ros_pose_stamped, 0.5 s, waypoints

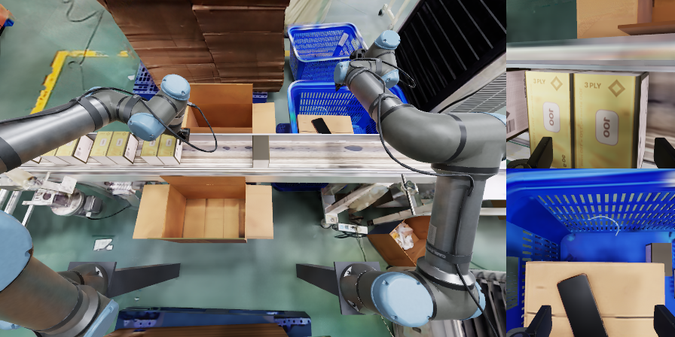R 872 -566 25, 20 5 -98, 1 -100 -5, 88. L 524 242 106, 0 40 -91, 0 -91 -40, 87. Camera 102 -91 816, 39 -1 -92, 0 -100 1
right_pose: {position: {x: 0.8725, y: -0.5659, z: 0.0250}, orientation: {x: -0.994, y: -0.001, z: -0.103, w: 0.025}}
right_gripper: {position: 0.0876}
left_pose: {position: {x: 0.5241, y: 0.2420, z: 0.1056}, orientation: {x: -0.978, y: 0.000, z: -0.002, w: 0.206}}
left_gripper: {position: 0.0869}

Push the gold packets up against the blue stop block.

right_pose: {position: {x: 0.7536, y: -0.3069, z: 0.0683}, orientation: {x: -0.998, y: 0.000, z: -0.050, w: 0.033}}
left_pose: {position: {x: 0.5240, y: 0.2420, z: 0.1054}, orientation: {x: -0.978, y: -0.001, z: -0.002, w: 0.207}}
left_gripper: {position: 0.0876}
